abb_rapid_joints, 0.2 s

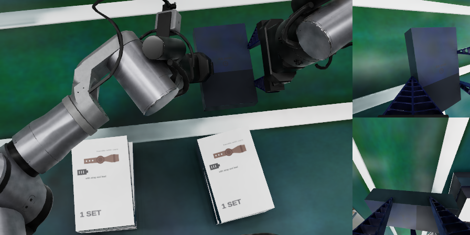R joints -62 -50 36 -76 -77 81 28, 497 -181 142, 18 24 -95, -98 -1 -19, 71. L joints -73 27 -51 -77 60 68 34, 497 -63 143, 35 -39 -85, -13 -92 37, 0. Camera 139 16 1079, 27 -3 -96, -11 -99 0
T_ROB_R: MoveAbsJ [-62.0,-50.3,36.4,-76.0,-76.5,80.5,28.1], vmax, fine, tool0;
T_ROB_R: g_MoveTo 70.9;
T_ROB_L: MoveAbsJ [-72.7,27.3,-50.7,-77.0,59.8,68.2,34.3], vmax, fine, tool0;
T_ROB_L: g_MoveTo 0.0;

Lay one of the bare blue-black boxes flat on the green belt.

T_ROB_R: MoveAbsJ [-62.5,-46.6,37.3,-69.8,-75.4,77.4,24.6], vmax, fine, tool0;
T_ROB_R: g_MoveTo 71.2;
T_ROB_L: MoveAbsJ [-71.9,24.4,-51.0,-70.0,60.3,63.1,40.3], vmax, fine, tool0;
